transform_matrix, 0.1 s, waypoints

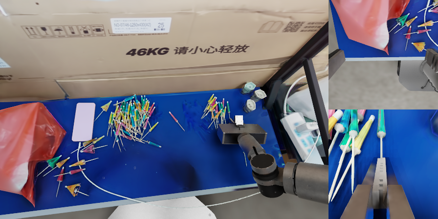R 528 -293 17, 67 -12 -73, -8 -99 8, 0. L 386 447 280, 2 0 -100, 3 -100 0, 78. Camera 281 56 772, 38 -10 -92, -8 -99 8
right matrix: 0.737 -0.082 0.671 0.528 -0.005 -0.993 -0.116 -0.293 0.676 0.082 -0.732 0.017; gripper: 0.000
left matrix: 0.999 0.030 0.019 0.386 0.030 -1.000 0.005 0.447 0.019 -0.004 -1.000 0.280; gripper: 0.078

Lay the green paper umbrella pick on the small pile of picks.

right matrix: 0.733 -0.087 0.675 0.529 -0.008 -0.993 -0.119 -0.290 0.681 0.082 -0.728 0.016
left matrix: 0.999 0.030 0.019 0.386 0.030 -1.000 0.005 0.447 0.019 -0.005 -1.000 0.280
